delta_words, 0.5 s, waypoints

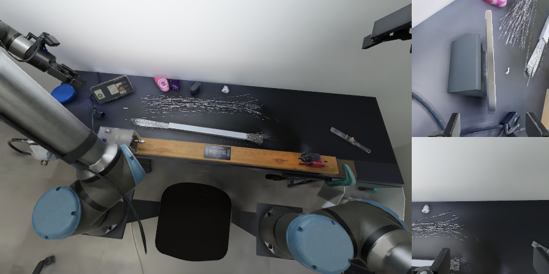R 356 238 289, 4 87 49, 100 1 -10, 88. L -509 583 473, 68 70 -23, 37 -60 -71, 71. Camera 671, 1 93 38, 100 -1 0

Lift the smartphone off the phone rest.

L right 33 down 29 near 10 ccw 1 close 41
